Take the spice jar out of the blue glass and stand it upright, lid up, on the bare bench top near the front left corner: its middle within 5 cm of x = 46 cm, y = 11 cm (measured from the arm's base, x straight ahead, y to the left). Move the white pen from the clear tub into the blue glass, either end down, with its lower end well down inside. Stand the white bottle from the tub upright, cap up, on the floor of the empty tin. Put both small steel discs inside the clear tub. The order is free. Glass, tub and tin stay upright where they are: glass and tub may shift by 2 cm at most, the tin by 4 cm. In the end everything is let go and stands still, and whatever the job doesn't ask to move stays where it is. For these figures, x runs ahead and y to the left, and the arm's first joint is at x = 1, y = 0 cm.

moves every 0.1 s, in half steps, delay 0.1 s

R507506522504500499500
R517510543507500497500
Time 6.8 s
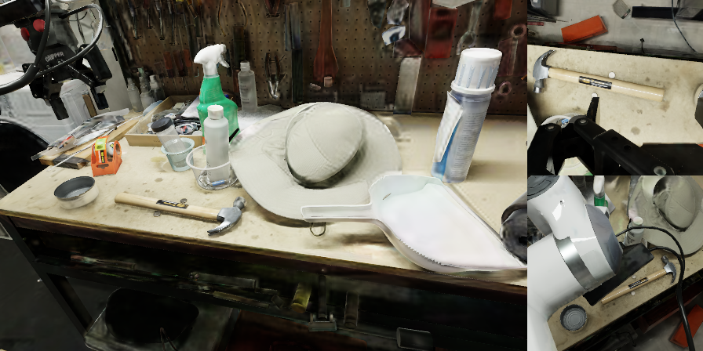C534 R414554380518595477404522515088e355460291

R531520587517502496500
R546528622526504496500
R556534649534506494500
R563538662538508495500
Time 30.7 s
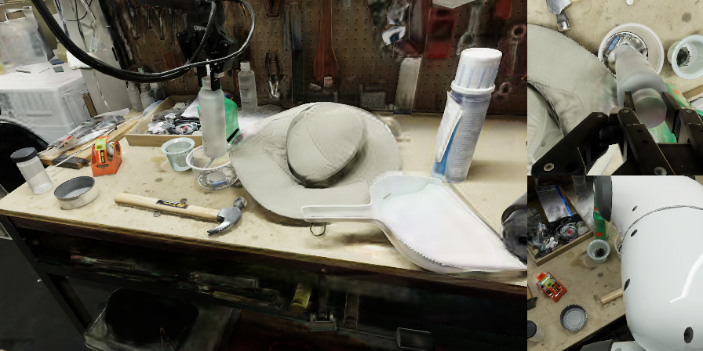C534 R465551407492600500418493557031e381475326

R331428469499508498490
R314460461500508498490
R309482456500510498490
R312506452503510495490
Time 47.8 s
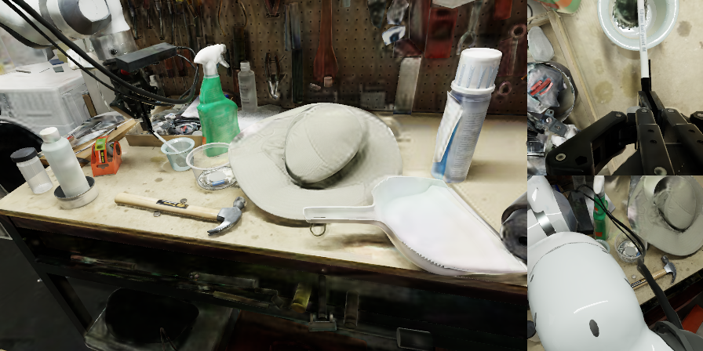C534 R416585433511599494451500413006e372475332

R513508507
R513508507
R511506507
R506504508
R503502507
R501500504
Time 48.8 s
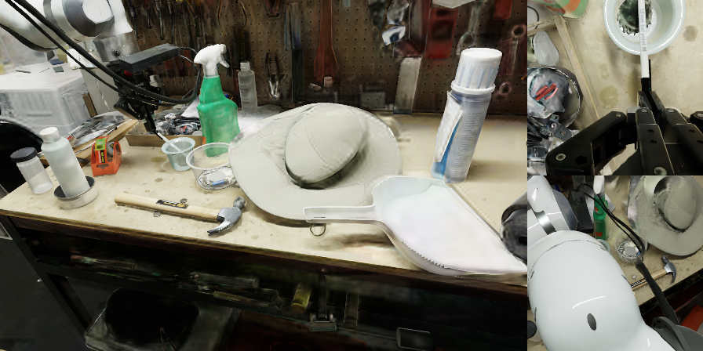C534 R418586434513599494451501413006e372476333

hold
R497500497500500500522
R497498497500500500522
R497498497500500500522
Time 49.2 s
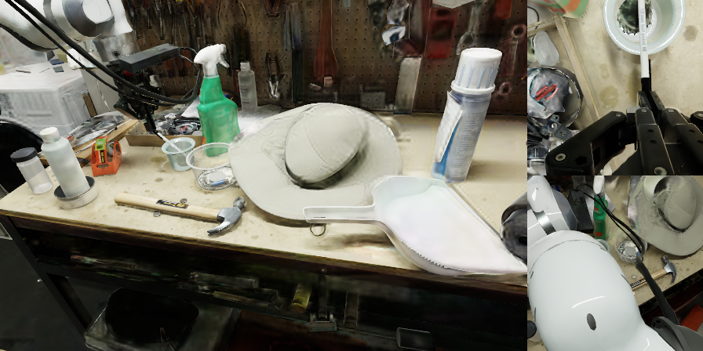C534 R418586434513599494451501413012e372476333

R499498498500500500512
R497478497500504500500
R495456497
R496452464502520500500
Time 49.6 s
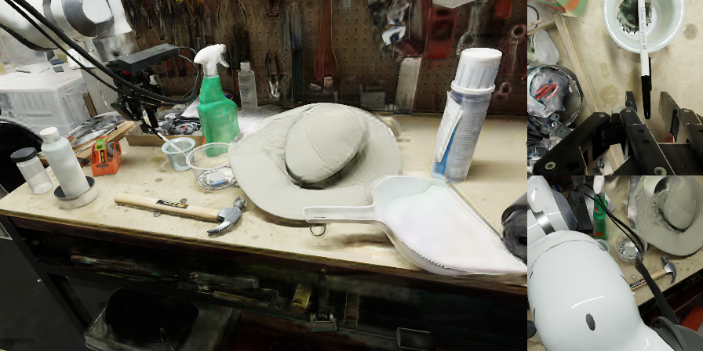C534 R417586435513599494450501413029e372476333

R498452430503534503500
R502472387505558505500
R501494354508576508500
R508514344510588509500
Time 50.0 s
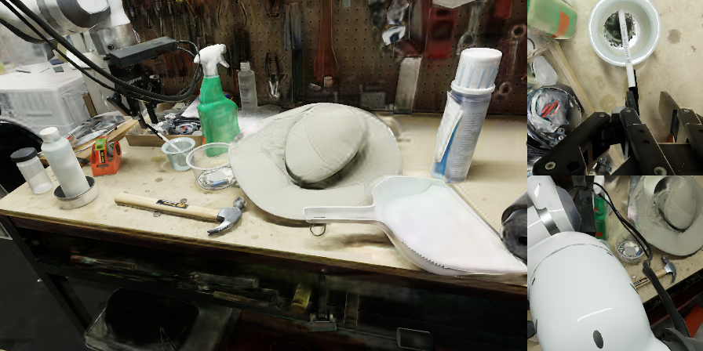C534 R420582426512599492431503428029e370472328

R513524349515594508500
R523532364517596506500
R533536376519596506500
R546540390519596505500
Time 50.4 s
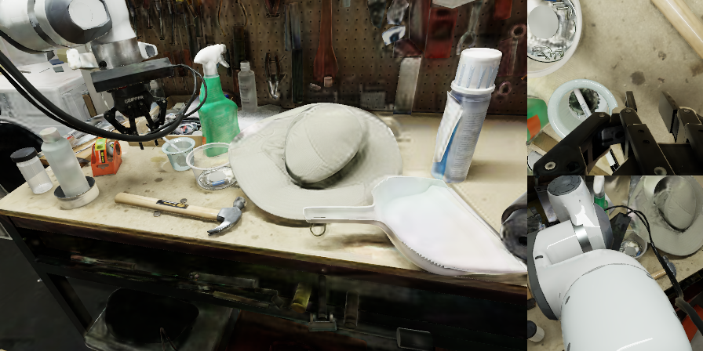C534 R427587406507599492405504468029e369468319

R558544399519598505500
R568544409518590504500
R572544420515580506500
R562538438514562503500
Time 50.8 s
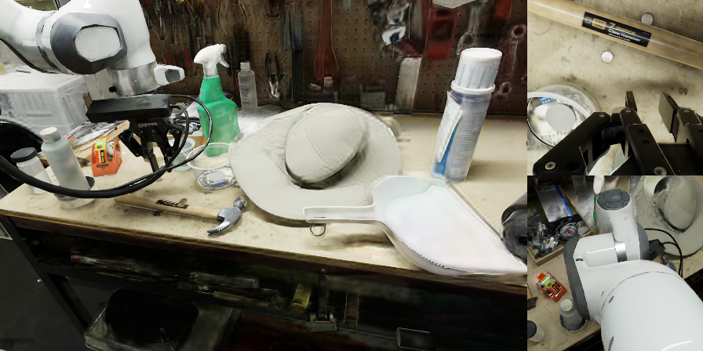C534 R439594391503600496401504514029e372467316

R551534456512546503500
R528524478510528502500
R510516492508516502500
R500508502506508501500
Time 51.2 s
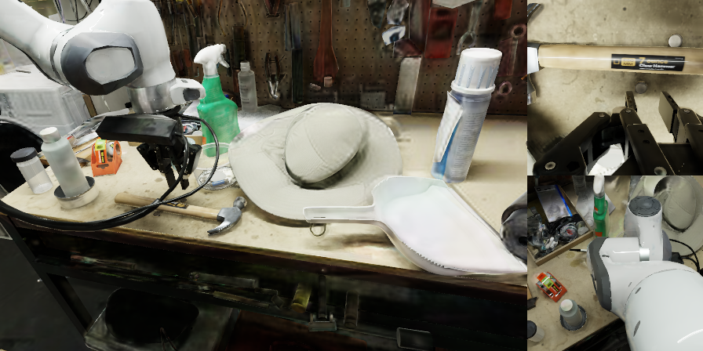C534 R446598386502600498405503531029e374468315

R495502503506504501500
R495500503506504501500
R495500503506504501500
R494502501
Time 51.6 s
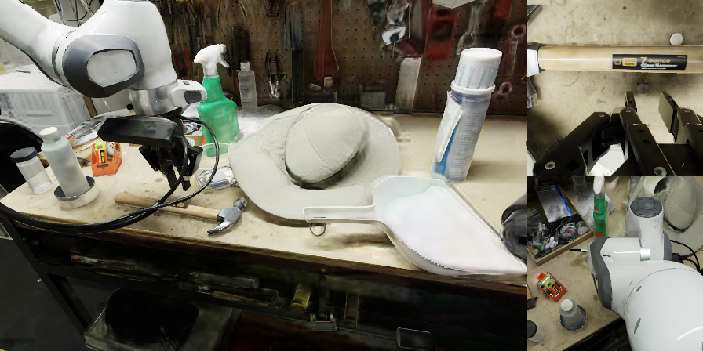C534 R446598386502600499405503533029e374468316

R494500499
R497500497
R497498497
R499496498
